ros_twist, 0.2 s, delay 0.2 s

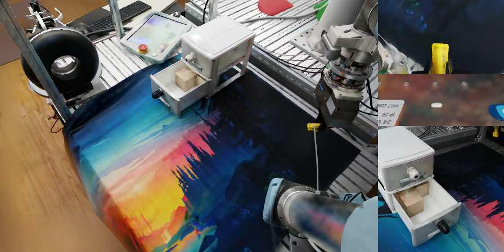R 208 -154 169, -14 10 -99, 64 -75 -17, 22. Camera 150 409 713, 43 -39 -81, -64 -77 3

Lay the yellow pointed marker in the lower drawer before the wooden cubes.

twist: {linear: {x: 0.235, y: 0.132, z: 0.000}, angular: {x: -0.09, y: -0.01, z: 0.16}}
gripper: {position: 0.003}
